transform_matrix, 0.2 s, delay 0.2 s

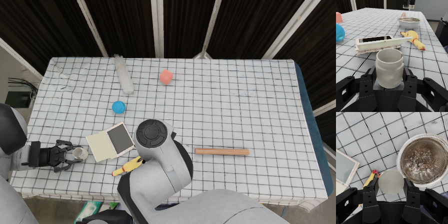R 313 53 121, 0 7 -100, -42 -91 -6, 43. L 313 380 34, 20 -91 -36, -97 -22 1, 45. Camera 204 -8 830, 38 2 -92, 6 -100 1
right matrix: 0.908 -0.418 0.005 0.313 -0.418 -0.906 0.067 0.053 -0.024 -0.063 -0.998 0.121; gripper: 0.043
left matrix: 0.093 -0.974 0.205 0.313 -0.353 -0.224 -0.908 0.380 0.931 0.013 -0.365 0.034; gripper: 0.045

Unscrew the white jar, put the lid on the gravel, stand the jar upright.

right matrix: 0.827 -0.563 0.001 0.307 -0.563 -0.827 0.006 -0.021 -0.003 -0.006 -1.000 0.100; gripper: 0.003
left matrix: 0.070 -0.970 0.231 0.322 -0.317 -0.241 -0.917 0.383 0.946 -0.009 -0.324 0.027; gripper: 0.005
